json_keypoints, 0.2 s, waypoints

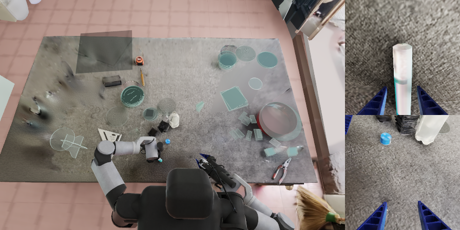R 277 -141 116, 62 57 -54, 77 -58 27, 41. L 292 145 15, 2 2 -100, 80 -60 0, 41. Camera 77 31 1325, 38 0 -93, 1 -100 0
{"right": {"points": [202.6, -209.8, 180.6, 252.9, -123.6, 107.3, 300.3, -159.0, 123.9]}, "left": {"points": [290.3, 143.4, 135.0, 316.6, 127.4, 15.1, 267.6, 163.6, 15.0]}}

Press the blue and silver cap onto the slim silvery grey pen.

{"right": {"points": [196.7, -217.7, 179.2, 245.7, -133.8, 102.1, 293.2, -171.7, 116.4]}, "left": {"points": [295.4, 150.9, 164.6, 321.6, 134.2, 44.6, 270.8, 170.0, 44.7]}}
